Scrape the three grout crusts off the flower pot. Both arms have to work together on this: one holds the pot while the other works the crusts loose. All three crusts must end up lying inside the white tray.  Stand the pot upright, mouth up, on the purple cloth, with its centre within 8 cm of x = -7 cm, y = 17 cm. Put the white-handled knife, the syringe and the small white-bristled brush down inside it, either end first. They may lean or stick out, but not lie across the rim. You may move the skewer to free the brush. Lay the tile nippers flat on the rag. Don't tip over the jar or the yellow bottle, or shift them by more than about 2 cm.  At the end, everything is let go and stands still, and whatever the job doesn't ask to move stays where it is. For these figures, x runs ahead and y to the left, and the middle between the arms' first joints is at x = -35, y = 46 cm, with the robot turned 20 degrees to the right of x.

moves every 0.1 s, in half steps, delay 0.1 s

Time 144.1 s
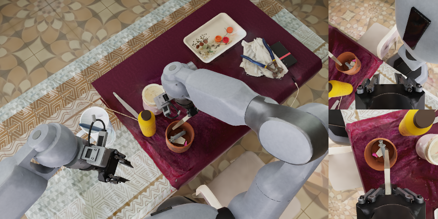C569 R530741334524597508448506585014e569619279 L479713274547588492477504403039e384652213

R487472464525432475490e512482460
R482470473526436478490e512484462
R481472479525444482490e510488468
R480474482520454485490e507490473
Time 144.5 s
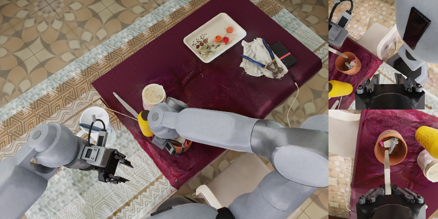C569 R527734329529587539416504554014e572615272 L479713274547588492477504403039e384652213

R483480487515466489490e505492481
R488488491510480494490e503496488
R495496495505492497490e499498496
hold
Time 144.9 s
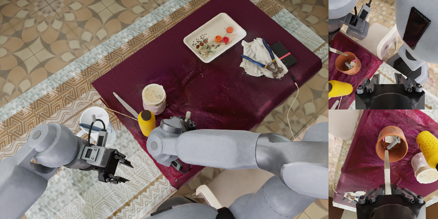C569 R525731327526581553407506536014e573614268 L479713274547588492477504403039e384652213

hold
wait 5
R500512500
R500524500
R502532499
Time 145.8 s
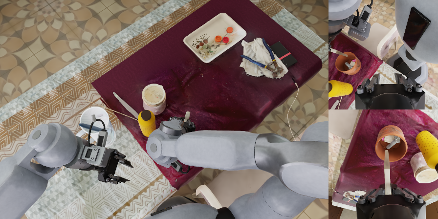C569 R524732328525580554407506536014e572614269 L479713274547588492477504403039e384652213

R504532501
R504526501e498510526
R502526499e498512526
R501530496
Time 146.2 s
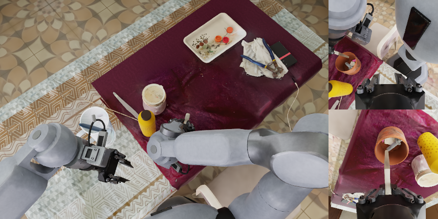C569 R525737328526580554407506536014e570615273 L479713274547588492477504403039e384652213

R500532498
R502532499
R502526499
R502526499
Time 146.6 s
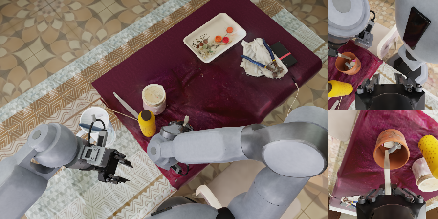C569 R524743328525580554407506535014e567617278 L479713274547588492477504403039e384652213

R502528500
R504532499
R502532499
R502526499
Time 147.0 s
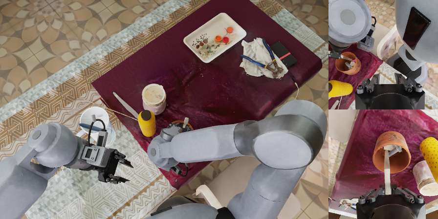C569 R524748328525580554407506535014e564619281 L479713274547588492477504403039e384652213

R502526499
R502528500
R502532499
R502532499
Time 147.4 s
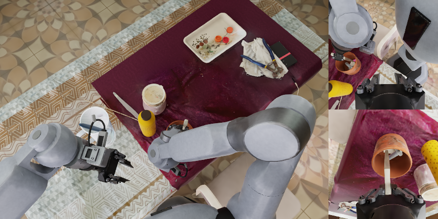C569 R524753328525580554407506535014e560621285 L479713274547588492477504403039e384652213

R502522499
R504520499
R502522500
R502518499498500500517
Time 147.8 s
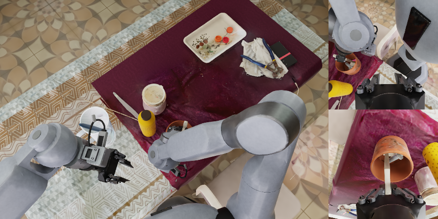C569 R524758328525580554407506535014e558623288 L479713274547588492477504403039e384652213

R502508499498500500517
R502502500500500500514
R501502502500500500505
hold
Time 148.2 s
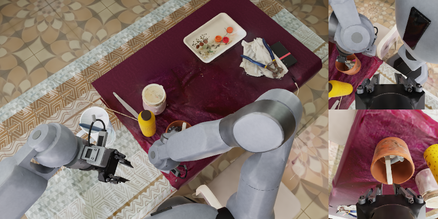C569 R524759328525581554407506535029e557624290 L479713274547588492477504403039e384652213

hold
hold
R500466500500500502506
R500432498500500500506
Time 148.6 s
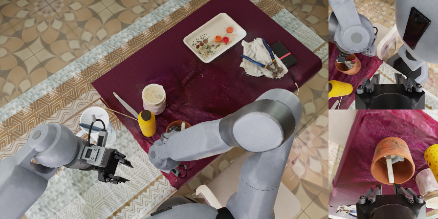C569 R525759327526581553407506535030e558624288 L479713274547588492477504403039e384652213

R493406496502500500505e549454422
R488402489
R485396484
R485398480
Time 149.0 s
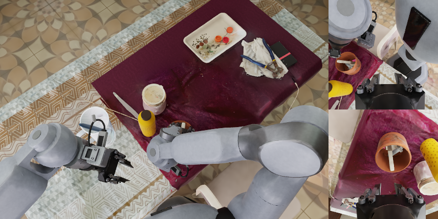C569 R524742325526581552407507535035e567616276 L479713274547588492477504403039e384652213

R483398477
R481398477
R486438488
R492476498
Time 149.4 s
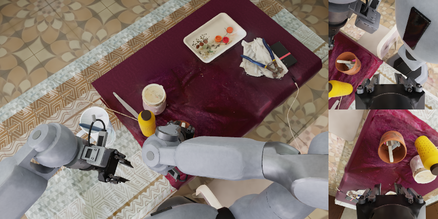C569 R522723321526581553407507535036e575613264 L479713274547588492477504403039e384652213

hold
hold
hold
hold
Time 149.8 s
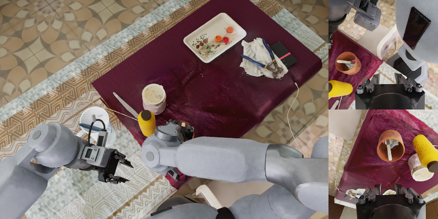C569 R521721321525581553407506535036e576613262 L479713274547588492477504403039e384652213

hold
hold
hold
hold
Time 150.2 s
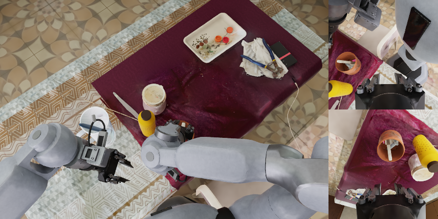C569 R521721320525581553407506535036e576612262 L479713274547588492477504403039e384652213

hold
hold
hold
hold
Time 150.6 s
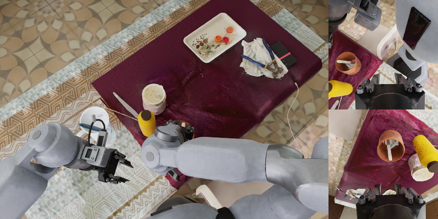C569 R521721320525581553407506535036e576612262 L479713274547588492477504403039e384652213

done
